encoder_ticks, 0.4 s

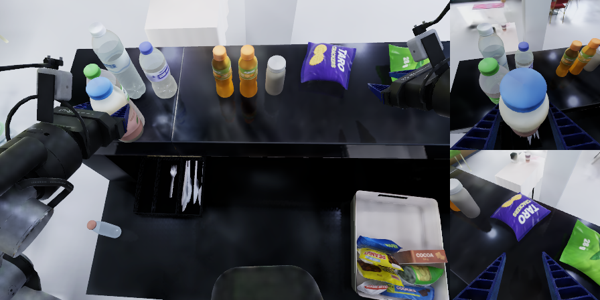R joints 12 -134 -31 -77 32 -54 66, 525 -325 526, 71 34 -62, 43 -90 0, 56. L joints -106 88 -33 -99 90 90 56, 453 240 628, 83 -20 -52, -23 -97 0, 64. Camera 141 -10 1099, 39 7 -92, -4 -100 -9
2183,528,1698,1169,2413,1433,2801,56,845,3053,1669,917,3069,3077,2689,64

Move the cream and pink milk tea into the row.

2183,528,1698,1169,2413,1433,2801,56,834,2975,1629,895,2993,3059,2616,49
